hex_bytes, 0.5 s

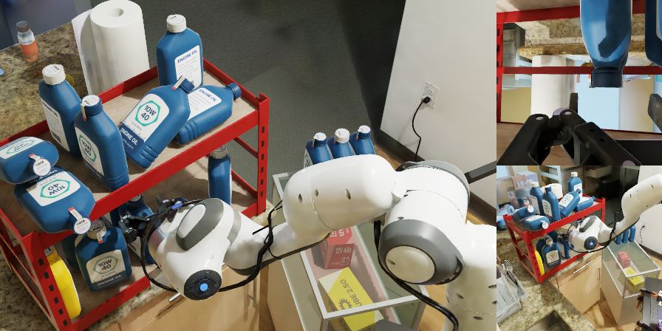R -232 1068 908, -45 35 82, -88 1 -48, 70. Camera 1315, 0 72 70, 100 0 0

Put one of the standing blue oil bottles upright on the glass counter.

827813A537B6802807351
